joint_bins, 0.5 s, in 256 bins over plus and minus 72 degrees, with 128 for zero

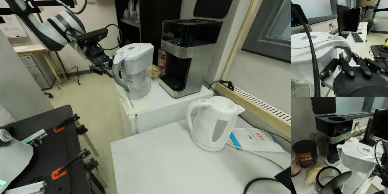R joints 30 17 14 -133 -62 95 -20, 428 104 180, 31 -88 -36, -95 -31 -7, 40. Camera 294 -375 414, 41 68 -61, 85 -53 -2

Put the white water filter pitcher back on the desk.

127 121 129 124 130 135 117 118
